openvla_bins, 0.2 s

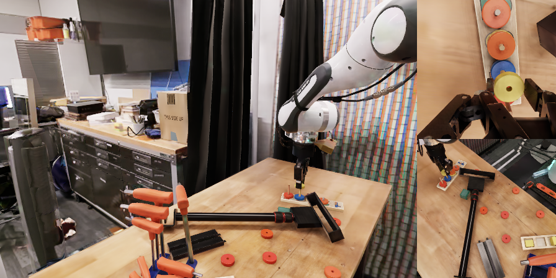R 345 169 921, 2 97 23, -52 21 -83, 36. Camera 475, -2 -97 -25

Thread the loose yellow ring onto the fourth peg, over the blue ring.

128 128 128 128 128 128 0
